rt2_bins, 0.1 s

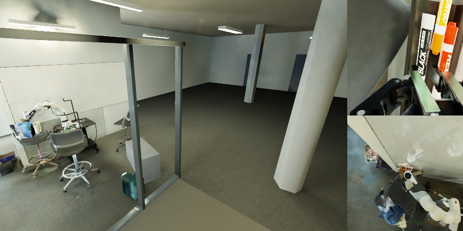R 598 -293 140, 4 -21 -98, 17 -96 22, 21. Camera 822 4220 1611, -68 -65 -35, -69 72 0

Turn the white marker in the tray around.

0 128 128 128 128 128 128 190
